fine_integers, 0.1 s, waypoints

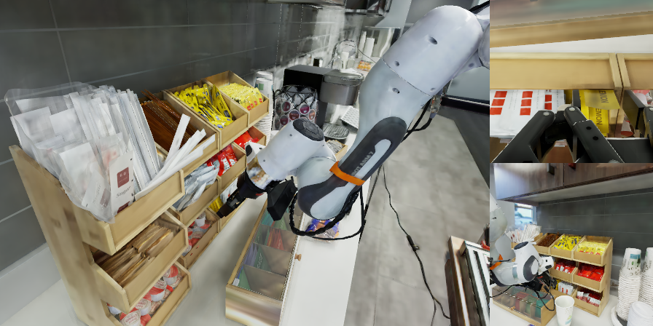R 711 105 72, 57 3 -82, -6 100 -1, 48. Camera 376 625 559, 42 -77 -48, -87 -50 5
71068,10482,7166,-780,25342,149,4780

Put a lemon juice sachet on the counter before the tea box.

71090,10440,7092,-795,25360,205,4844
